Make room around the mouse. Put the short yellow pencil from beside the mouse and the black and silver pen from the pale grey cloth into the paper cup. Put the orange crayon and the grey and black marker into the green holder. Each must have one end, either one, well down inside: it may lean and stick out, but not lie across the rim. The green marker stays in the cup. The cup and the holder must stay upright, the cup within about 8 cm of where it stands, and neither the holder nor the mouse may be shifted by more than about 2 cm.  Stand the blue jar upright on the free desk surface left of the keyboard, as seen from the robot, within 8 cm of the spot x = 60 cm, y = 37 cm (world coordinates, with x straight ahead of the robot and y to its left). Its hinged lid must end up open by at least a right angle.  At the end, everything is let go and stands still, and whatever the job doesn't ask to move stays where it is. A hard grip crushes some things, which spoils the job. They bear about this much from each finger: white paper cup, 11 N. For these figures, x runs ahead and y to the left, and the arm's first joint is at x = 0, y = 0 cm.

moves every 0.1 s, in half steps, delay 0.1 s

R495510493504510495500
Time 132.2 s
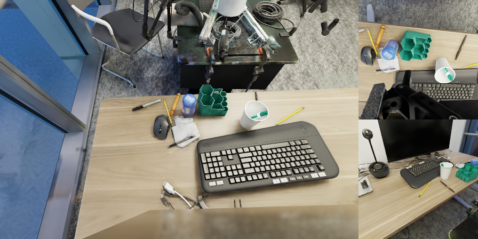C564 R543567380502598480598502519089e563476508

R490520487506520489500
R480538477512536482500
R470550464516550474500
R462560455518558471500
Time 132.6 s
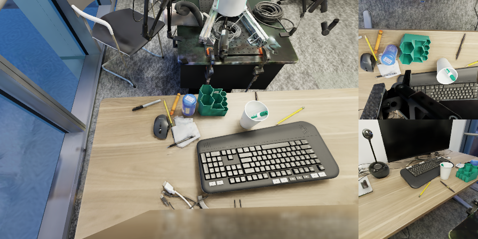C564 R542570379505598482600496508089e563475504

R459564449522562469500
R458566446523564467500
R461566446523566467500
R463566447525566466500
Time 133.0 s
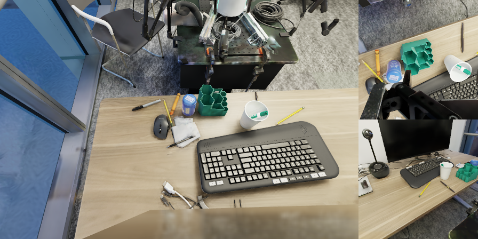C564 R537579373517598487595481477089e561473489

R464564449526566467500
R463562450525566466500
R461562449525566466500
R461562449525564466500
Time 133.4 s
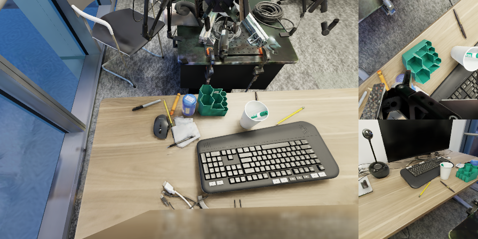C564 R532590367529595490578470444089e559475472

R461562449525564466500
R463562447525564466500
R464562446526564464500
R465564447524564463500
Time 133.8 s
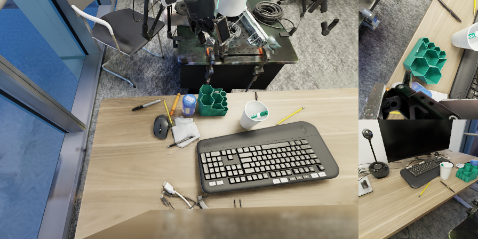C564 R527599361541590488549467420089e555480457

R463564447524564463500
R463564447523564465500
R463562447523564465500
R464562449523566465500
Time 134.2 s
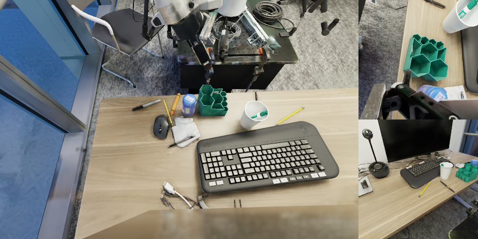C564 R521609354551584481514470406089e550487445

R464560449524566463500
R465562447523564462500
R465562447523564462500
R467560448521562463500
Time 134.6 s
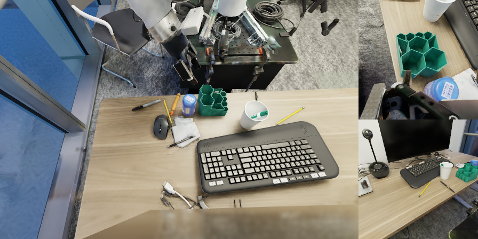C564 R516619348557577471477481404089e545496436

R469558450520560465500
R476544456516548470500
R483532464513538474500
R491516473508524483500
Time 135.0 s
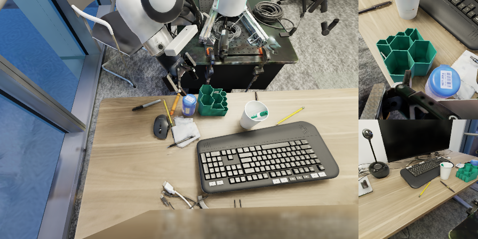C564 R511628343558572462449495414089e541503430

R498502480504514488500
R501496486502508491500
R503492490501504493500
R502494491501504493500
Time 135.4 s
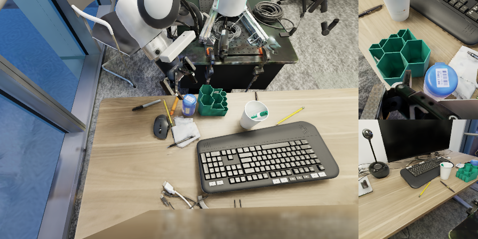C564 R510630341558571460444499417089e539506429

R503494492501504493500
R504496495499502494500
hold
hold
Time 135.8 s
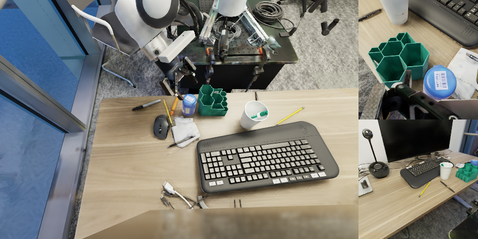C564 R510629340559570459442500418089e539506429

hold
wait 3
R501516498
R504530495
R502550494
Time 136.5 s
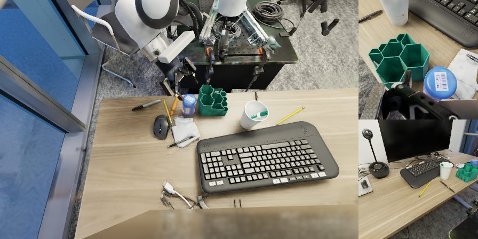C564 R511630339559569459442501418089e538507428

R501566493
R497574495
R492578497
R490568497498500506500
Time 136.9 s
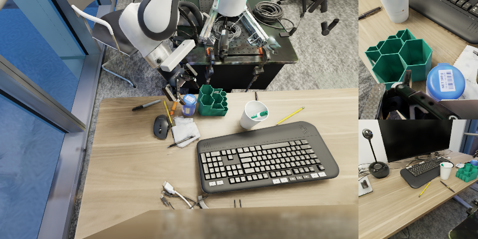C564 R512638339561568459442503419089e537511426

R488556496497500508500
R489536494497500508500
R489520494497498508500
R489510494497498508460
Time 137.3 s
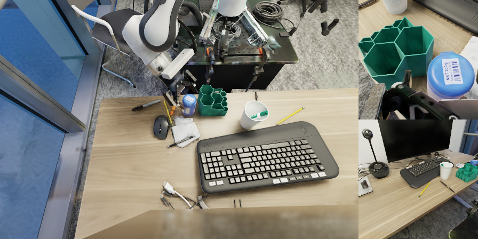C564 R512645339561568459442503419089e535516423

R490506497497498508460
R491506498497500508460
R492508501499500507464
R494506501498500506472
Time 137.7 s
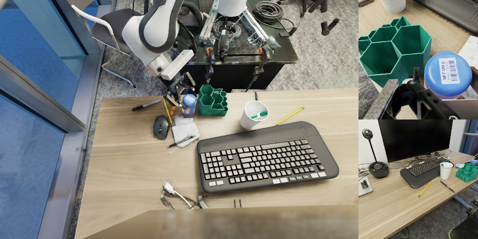C564 R511646338560568459442502419063e535517423

R498504503499498504482
R498504503499500504483
R498506503500500503483
R498506503
